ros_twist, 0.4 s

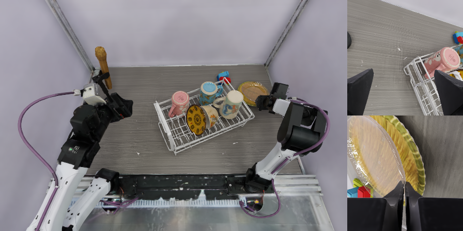R 428 -434 44, 59 -26 -76, -79 2 -61, 3. L 265 237 288, 96 -14 -25, -3 -92 39, 89. Camera -113 16 856, 49 2 -87, -1 -100 -2

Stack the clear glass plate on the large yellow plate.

right_twist: {linear: {x: 0.000, y: 0.000, z: -0.001}, angular: {x: 0.02, y: 0.00, z: 0.00}}
right_gripper: {position: 0.018}
left_twist: {linear: {x: 0.000, y: 0.000, z: 0.000}, angular: {x: 0.00, y: 0.00, z: 0.00}}
left_gripper: {position: 0.089}
